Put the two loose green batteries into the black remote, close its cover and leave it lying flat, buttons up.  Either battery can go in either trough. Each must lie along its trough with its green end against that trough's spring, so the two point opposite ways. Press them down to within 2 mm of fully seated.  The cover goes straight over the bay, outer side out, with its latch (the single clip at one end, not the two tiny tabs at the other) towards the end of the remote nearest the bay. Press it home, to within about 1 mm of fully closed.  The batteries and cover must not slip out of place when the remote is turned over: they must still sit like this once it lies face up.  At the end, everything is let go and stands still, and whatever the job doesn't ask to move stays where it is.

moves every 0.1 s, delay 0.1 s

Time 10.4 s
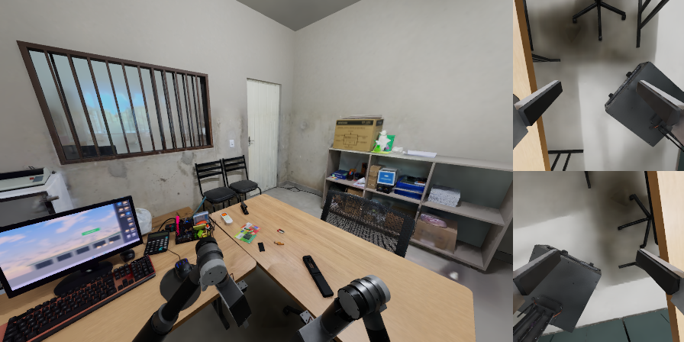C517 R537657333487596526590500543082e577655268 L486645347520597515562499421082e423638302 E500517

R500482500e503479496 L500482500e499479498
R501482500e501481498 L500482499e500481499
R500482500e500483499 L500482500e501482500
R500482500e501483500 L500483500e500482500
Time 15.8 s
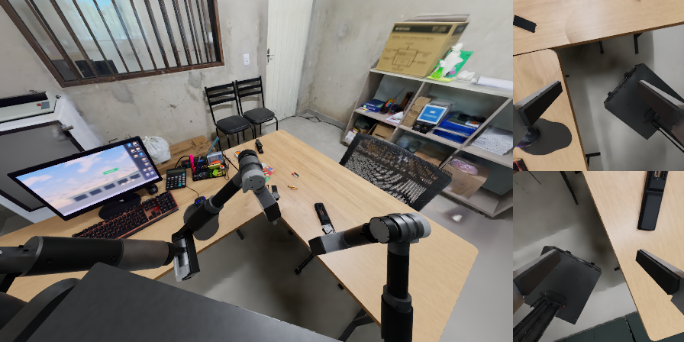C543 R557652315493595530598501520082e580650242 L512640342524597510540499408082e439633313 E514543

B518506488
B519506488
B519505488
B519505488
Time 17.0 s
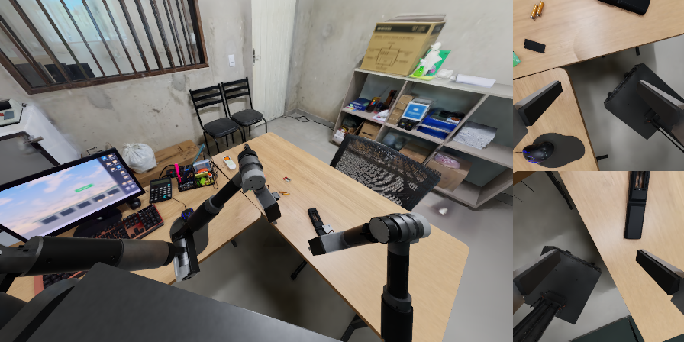C543 R555653312493595530598501521082e579652239 L510642338524597510541499409082e438635309 E514543

B519505488
B519505488
B519505488
B518505488
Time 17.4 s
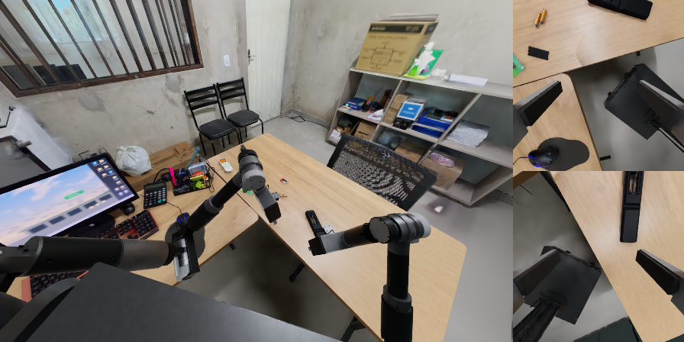C543 R558652314493595530598501521082e582651240 L512641340524597510541499409082e440634310 E514543

B518505487
B518505487
B518505488
B519505488
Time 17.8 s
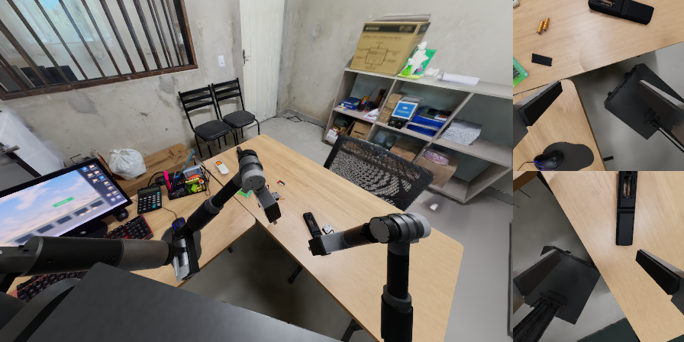C543 R557651312493595530598501521082e581650239 L512640338524597510541499409082e440633309 E514543

B519505488
B519504488
B519504488
B518504488
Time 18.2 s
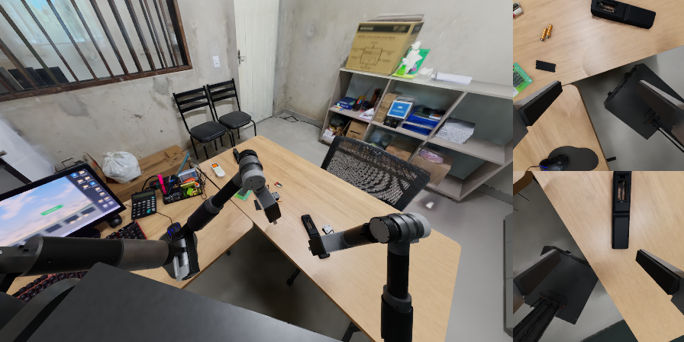C543 R557652315493595530598501520082e581650241 L512640341524597510541499409082e440633312 E514543

B518504488
B518504487
B519503487
B519503487
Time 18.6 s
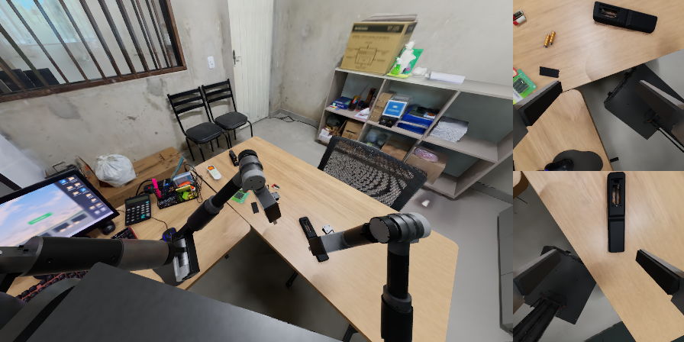C542 R554647312493595530598501520082e578646238 L509636338524597510541499409082e437629309 E514543

B519503488
B519503488
B519504488
B519504488
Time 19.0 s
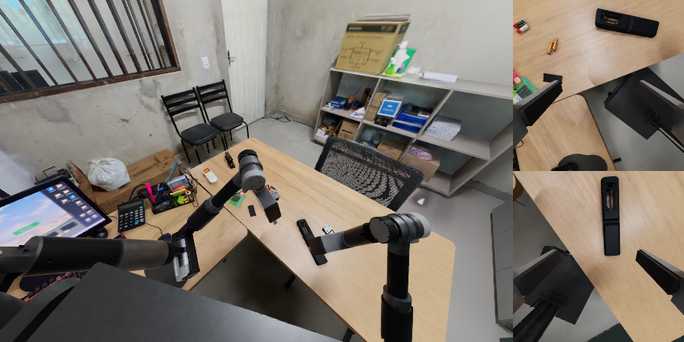C543 R558652316493595530598501521082e581651243 L512641342524597510541499409082e440634313 E514543

B519504488
B519504488
B519503488
B519503488
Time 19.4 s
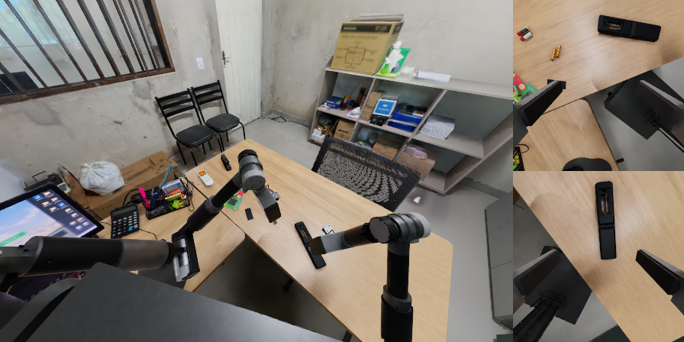C543 R559655317493595530598501520082e582653243 L513643343524597510541499409082e441636314 E514543

B519503488
B519503488
B519504488
B519504488
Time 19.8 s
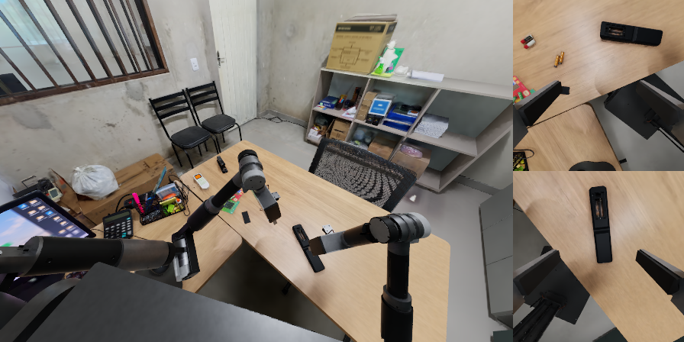C543 R558651315493595530598501520082e582650242 L513640341524597510541499409082e441633312 E514543

B519504488
B519504487
B519503487
B519503487
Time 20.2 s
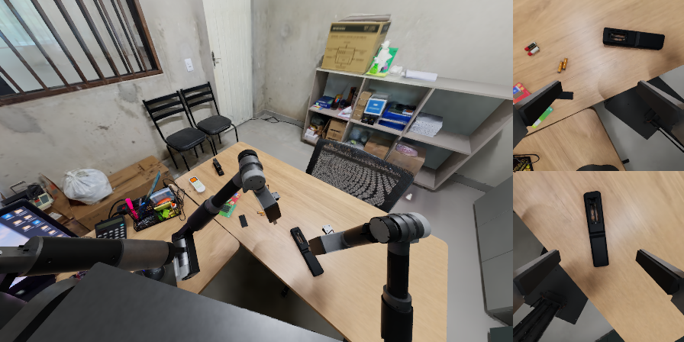C543 R556650314493595530598501520082e580648241 L511638340524597510541499409082e439632311 E514543

B519503488
B519504488
B514503491
B509502495
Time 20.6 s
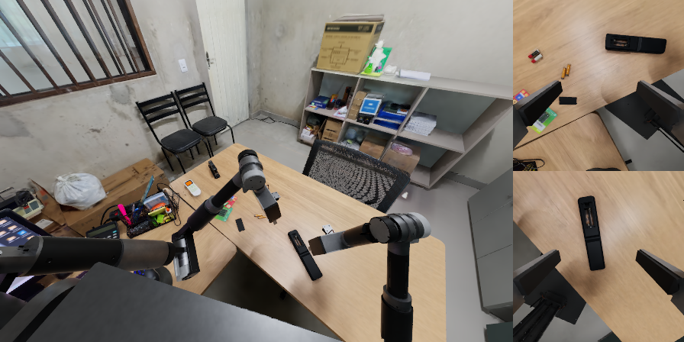C543 R556654314493595530598501521082e580652240 L511642340524597510541499409082e438636309 E514543

hold
hold
hold
hold
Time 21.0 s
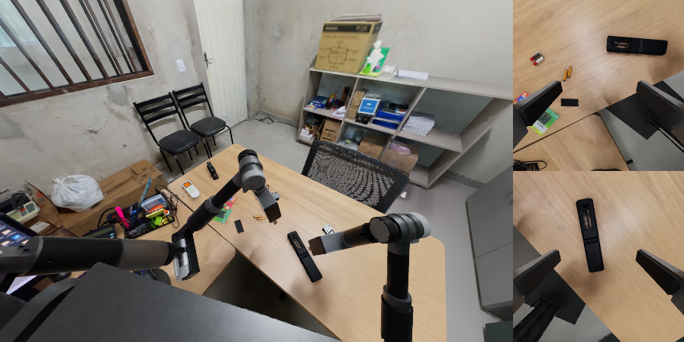C543 R556654313493595530598501521082e580652240 L510642339524597510542499409082e437636309 E514543

hold
L496502504500495501500
L492504507499490501500
L483508512499482501500e487502505
L476511518498474502500e483503506
L472513521498470502460
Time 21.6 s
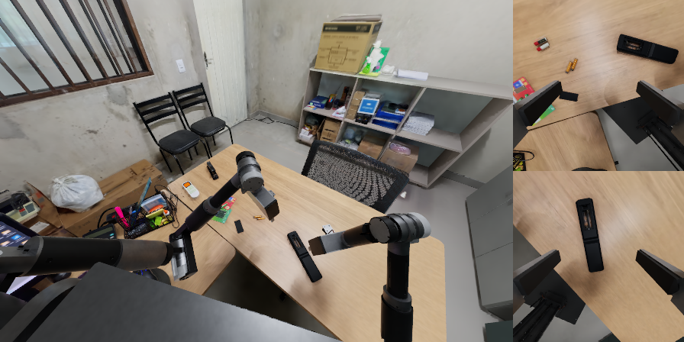C543 R556654313493595529598501521082e580652240 L504646344518597514565499424082e435637308 E514543

L472514521498469502460
L473513520497471502468
L475512518497473501478e490502502
L479510515498477501493e488500505
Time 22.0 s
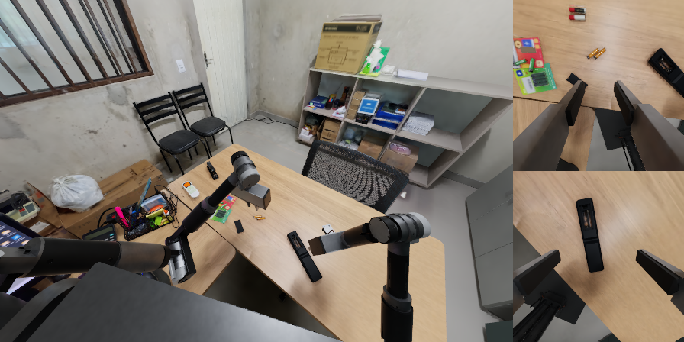C543 R556654313493595530598501521082e580652240 L491652353508598516594498465026e431639307 E514543

L481508514498480501500
L478510517497476500500
L473513520497471500500
L471514521497469500500e490501501
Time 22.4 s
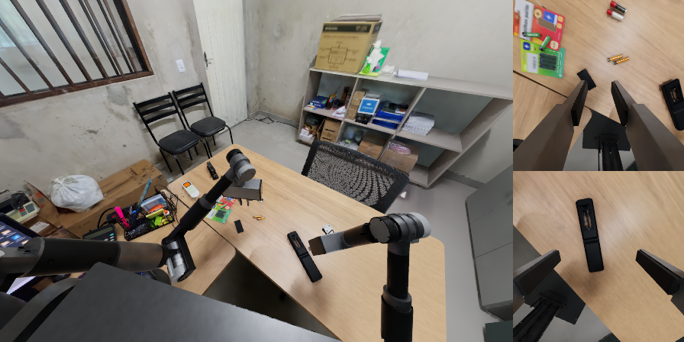C543 R556654313493595530598501521082e580652240 L482656360502599515600498498026e429640307 E514543

L471514521497469500500e489500504
L468514523497469499500
L469514523497468498500
L473513520497472499500
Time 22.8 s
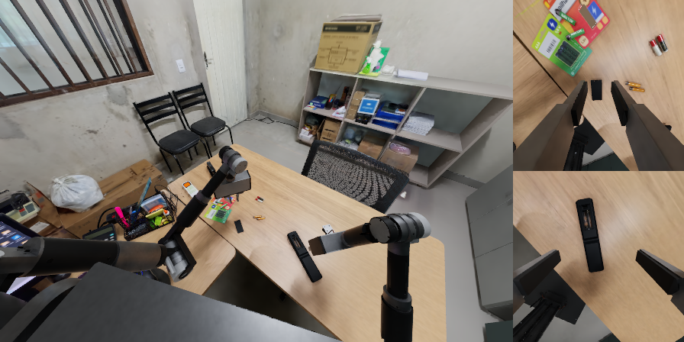C543 R556654313493595530598501521082e580652240 L468663369497600509589498546026e426641307 E514543

L477512516497477499500e492499504
L478510516498478498500e489498506
L477510516499478499500
L475515518498474499500
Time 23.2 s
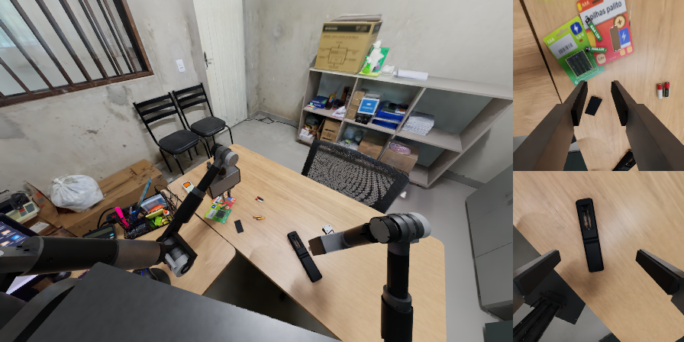C543 R556654313493595530598501521082e580652240 L458668376497600505567498574026e424640308 E514543

L473520521497470498500
L475527519497470497500
L477532516498471497500e491502499
L486527508499481499500e489503499
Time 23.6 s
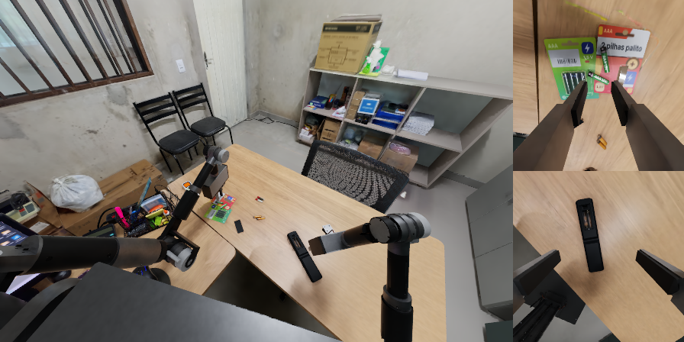C543 R556654313493595530598501521082e580652240 L448679385500600501527499596026e424640307 E514543

L494520502499492500500
L499510500499497500500
L499502500
hold
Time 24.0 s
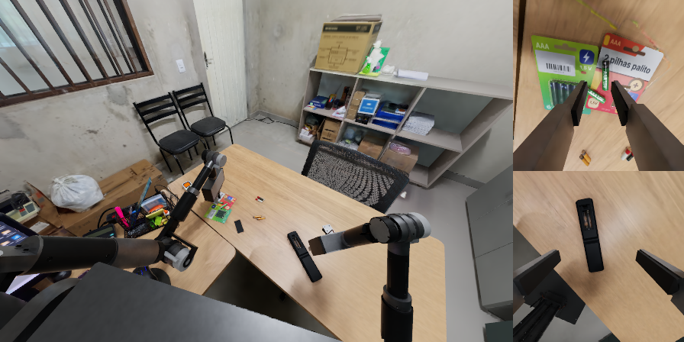C543 R556654313493595529598501521082e580652240 L446684386499600500520500598026e421641307 E514543

hold
L500506503500499500500
L500513506500498500500
L499516505
L499517504500498499500
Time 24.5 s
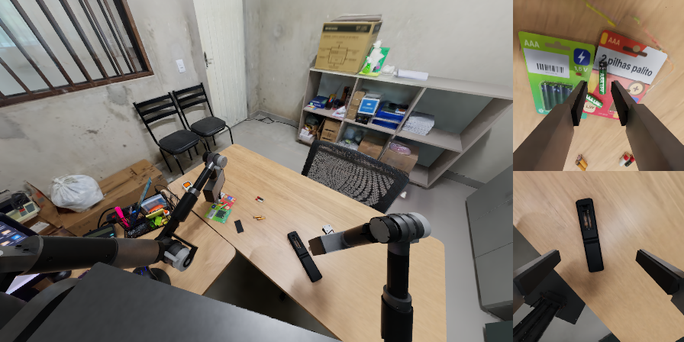C543 R556654313493595529598501521082e580652240 L447690388500600501518499598026e420641307 E514543

L499514502e490502500
L499512499e489502501
L498506500500500501495
L499501500500500501495
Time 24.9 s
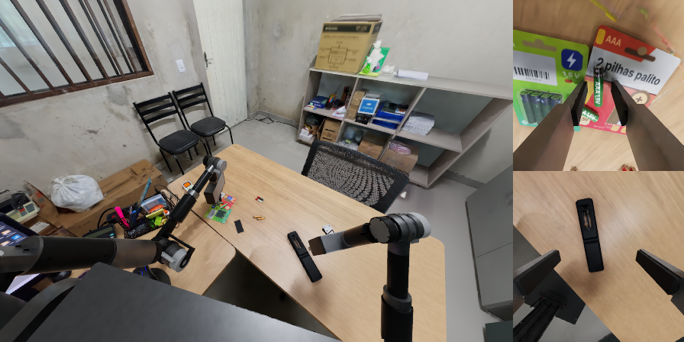C543 R556654313493595529598501521082e580652240 L446694388500600501517499599023e418642307 E514543

L500500500500500500494
L500500499500500500494
L500500500500500500494
L500500500500500500494
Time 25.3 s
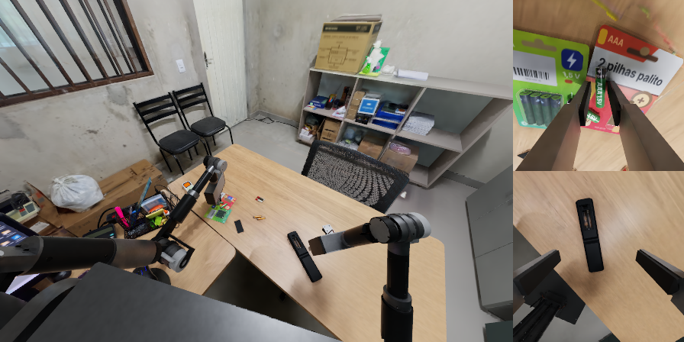C543 R556654313493595529598501521082e580652240 L446694388500600501517499599015e418642307 E514543

L500500500500500500494
L500500500500500500495
L500499500500500500495
L500500500500500500495
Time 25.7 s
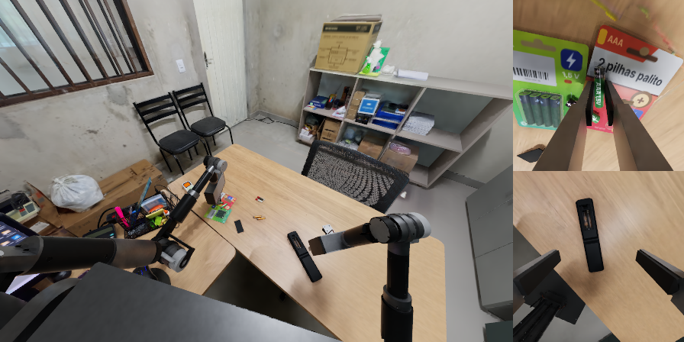C543 R556654313493595529598501521082e580652240 L446694389500600501517499599009e418642307 E514543

L500500500500500500495
L500500500500500500495
L500500500500500500507
L500492500
L500485500
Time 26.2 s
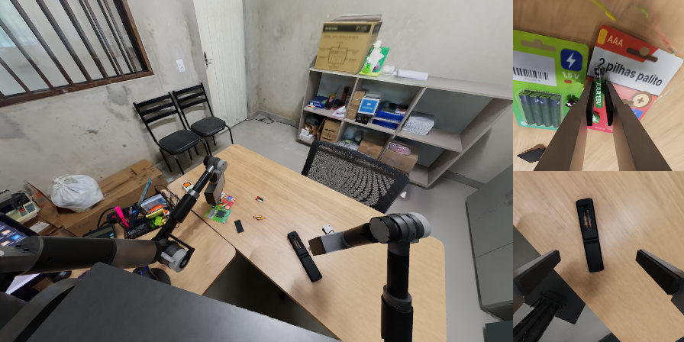C543 R556654313493595529598501521082e580652240 L446693388500600500517500599009e418642307 E514543

L500483500
L500482501
L501489501
L501497501
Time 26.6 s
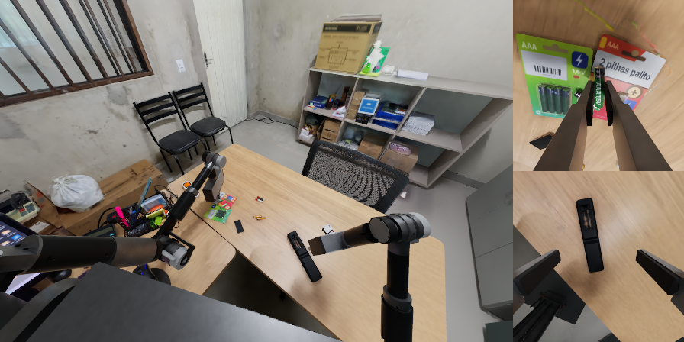C543 R556654313493595530598501521082e580652240 L446687388500600501517499599010e419641308 E514543

hold
hold
L502490500500502500500
L503482499500504500500
L519474490500510500500
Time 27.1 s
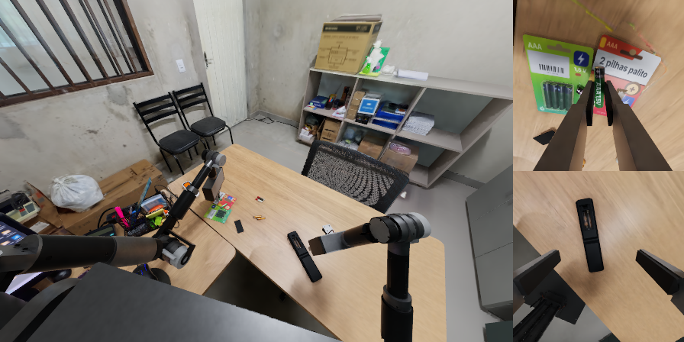C543 R556654313493595529598501521082e580652240 L446683388500600500519500598010e420640309 E514543

L534469480500514500500
L545478474501515500500
L550489471501515499500e514501494
L543496474500512499500e508501496
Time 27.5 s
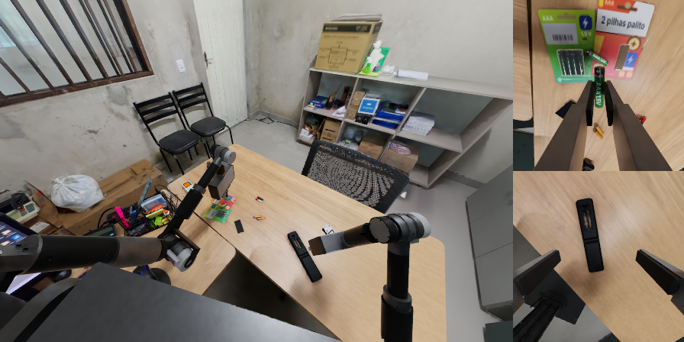C543 R556654313493595530598501521082e580652240 L465674377501600501541499591010e426639308 E514543

L533499480500509500500
L538500477500510500500
L546500472500512500500
L551499468500514500500e514496499
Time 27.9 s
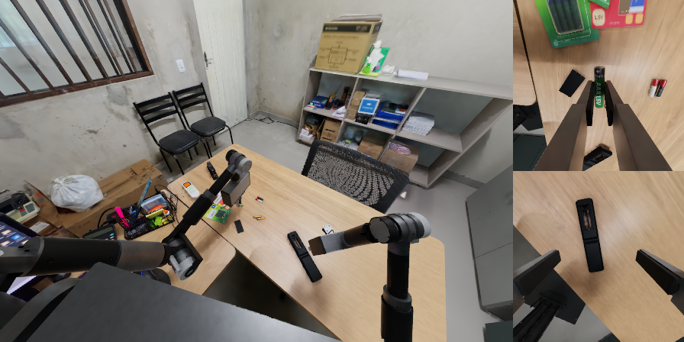C543 R556654313493595529598501521082e580652240 L482673367501600501554499584010e432639306 E514543

L554499466500515500500e513494502
L554500466500515501500
L555499466500515500500
L550499469500514500500e518489504
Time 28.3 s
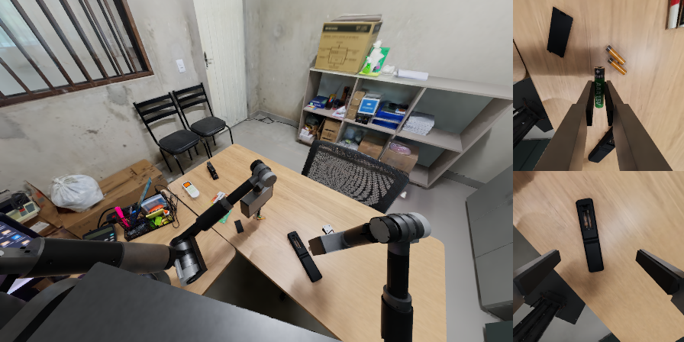C543 R556654313493595529598501521082e580652240 L505674352500600500571500570010e440637305 E514543

L544499473500512500500e513486510
L537499477501511500500
L534499479500510500500
L542501474500512500500e521483505
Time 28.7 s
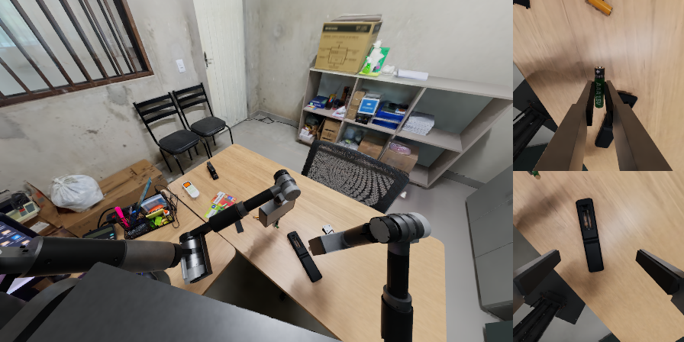C543 R556654313493595529598501521082e580652240 L522674342500600500582500557010e448632306 E514543

L550503469500515500500e526478505
L542513475501514500500
L532525481500512500500
L516522489500508501500
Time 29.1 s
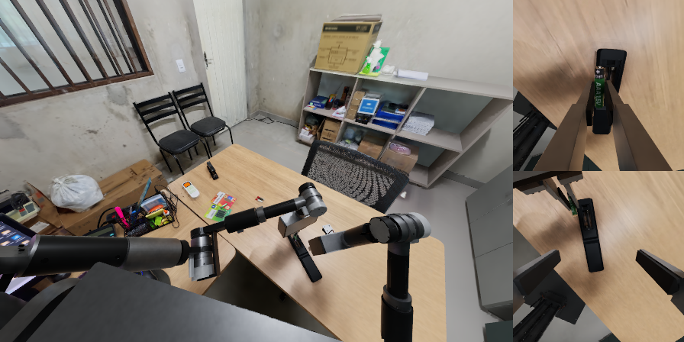C543 R556654313493595529598501521082e580652240 L541680330501600499592499539010e456626307 E514543

L502516500501503501500
L499511501
L499509500
L500504500
